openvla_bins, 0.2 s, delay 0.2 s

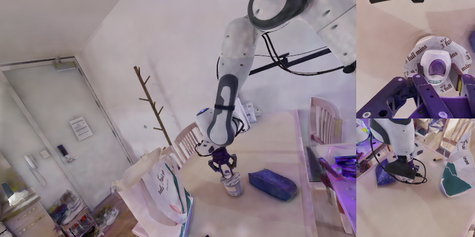R 245 274 744, 39 89 22, 90 -33 -28, 40. Camera 613, -39 -89 -23

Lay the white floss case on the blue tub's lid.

129 131 129 128 128 128 0
